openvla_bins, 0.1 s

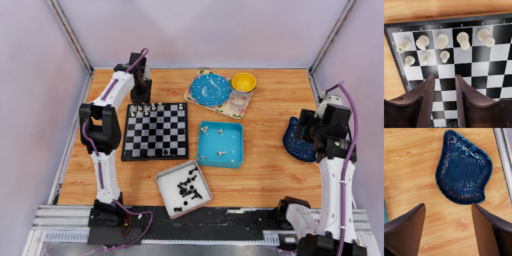R 398 13 842, 20 -30 93, 97 21 -14, 60. L -207 -108 1066, 3 18 98, 100 4 -4, 26. Camera 958, -2 -51 -86

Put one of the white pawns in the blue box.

128 128 128 128 128 128 177 128 130 133 129 128 128 77
